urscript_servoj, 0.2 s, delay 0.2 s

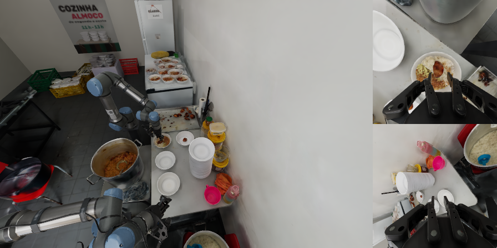R joints -88 -57 -125 -56 117 48, 369 -469 364, 46 47 -75, -45 -61 -66, 28. L joints -118 -91 -125 -53 90 115, 312 158 88, -1 0 -100, -58 81 0, 46. Camera 430 -664 1149, 11 67 -73, 99 -17 0
servoj([-1.5288, -0.9893, -2.1785, -0.9728, 2.0391, 0.8434]) # right
rq_move(174) # right
servoj([-2.0619, -1.5950, -2.1867, -0.9311, 1.5671, 2.0136]) # left
rq_move(122) # left

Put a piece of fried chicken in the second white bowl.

servoj([-1.9135, -1.6243, -2.1585, -0.9291, 1.5673, 1.8498]) # left
rq_move(121) # left
